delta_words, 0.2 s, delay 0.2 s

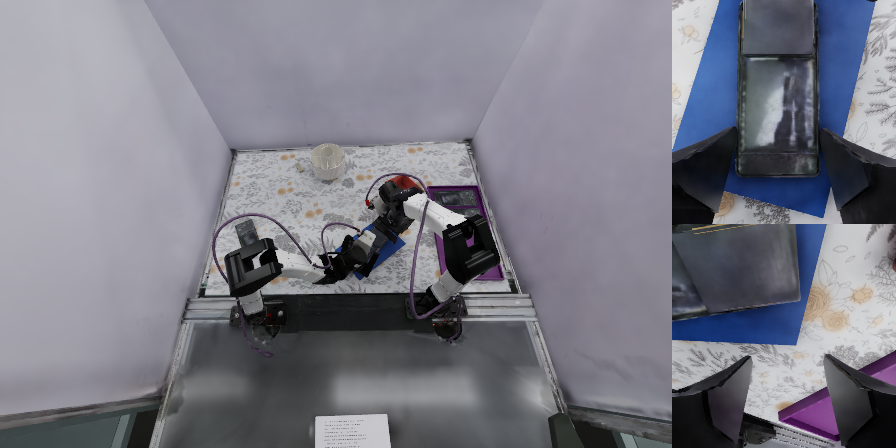R 174 889 444, -6 99 16, 68 -8 72, 65. L 40 927 373, 49 59 64, 80 0 -61, 76. Camera 952, -5 87 48, 100 6 0

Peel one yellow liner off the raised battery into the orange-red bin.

R left 25 down 29 near 6 tipnear 2 ccw 6 tipleft 2 close 1 L left 2 down 5 near 1 tipnear 1 tipleft 1 close 19
